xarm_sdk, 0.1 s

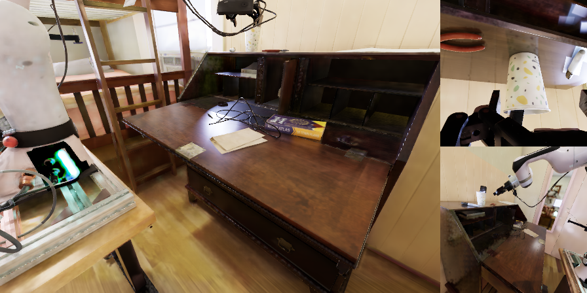R 796 -53 364, 72 27 -64, -33 94 2, 83. Camera -32 -633 276, 65 59 -47, 66 -75 -2
arm.set_servo_cartesian([796.4, -53.2, 364.1, 178.2, 50.1, -162.1])
arm.set_gripper_position(847)

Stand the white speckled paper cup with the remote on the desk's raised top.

finish()
